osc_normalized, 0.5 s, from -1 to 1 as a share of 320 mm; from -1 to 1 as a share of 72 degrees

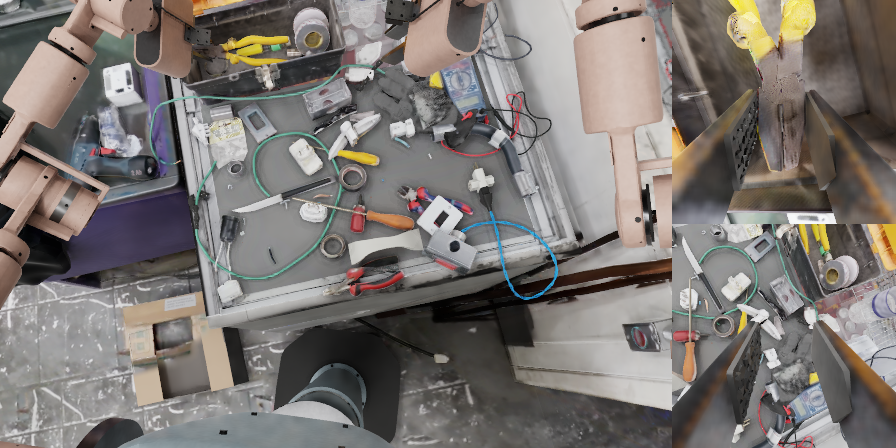R 626 -64 308, 17 44 -88, 99 -6 16, 32. L 720 312 109, 33 -16 -93, -94 -2 -33, 28. Camera 187 -58 949, 23 7 -97, 12 -99 -5

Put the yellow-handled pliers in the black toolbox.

[0.000, 0.000, 0.000, 0.000, 0.000, 0.000, 0.23, -0.005, 0.002, -0.078, 0.059, 0.029, 0.015, 1.00]
